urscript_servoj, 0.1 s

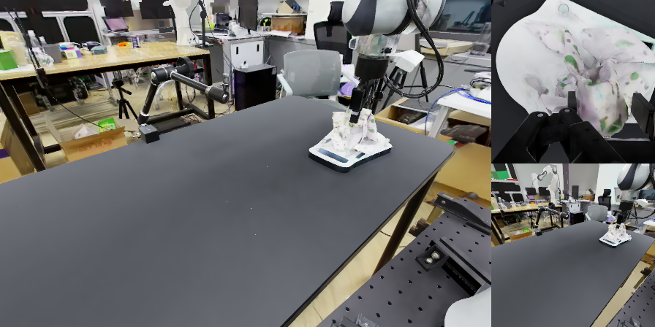R joints -44 22 8 -125 -4 145 -51, 455 -330 107, 0 0 -100, -29 96 0, 59. Camera 86 308 384, 69 -46 -55, -56 -83 -1
servoj([-0.7639, 0.3762, 0.1343, -2.1739, -0.0705, 2.5357, -0.8861])
rq_move(82)

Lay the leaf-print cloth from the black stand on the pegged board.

servoj([-0.7631, 0.3741, 0.1337, -2.1770, -0.0697, 2.5432, -0.8868])
rq_move(1)
